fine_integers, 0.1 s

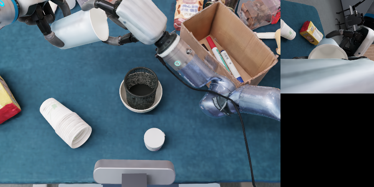R 407 96 303, -6 91 -41, 28 41 87, 74, tips -17 84 130, -31 148 144, -34 76 91, -46 75 79, -60 76 58. L 405 175 274, -23 -63 -74, 97 -7 -24, 64, tips 5 86 126, 19 145 140, 25 79 87, 42 76 78, 55 79 64. Camera -7 -5 859, 42 1 -91, 4 -100 1
40710,9646,30268,-2998,-24630,-15801,7418,-1708,8375,12971,-3078,14766,14427,-3363,7592,9065,-4560,7457,7929,-6038,7611,5832,40508,17466,27446,18760,19108,-9392,6438,469,8602,12621,1904,14526,13967,2512,7912,8709,4166,7625,7802,5525,7863,6392

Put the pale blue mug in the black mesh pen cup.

40718,9646,30274,-2981,-24627,-15798,2903,-1709,8373,12972,-3079,14760,14427,-3363,7592,9065,-4560,7457,7928,-6038,7610,5832,40516,17466,27452,18761,19110,-9395,9069,470,8595,12628,1898,14583,13962,2512,7912,8709,4166,7625,7801,5525,7863,6392
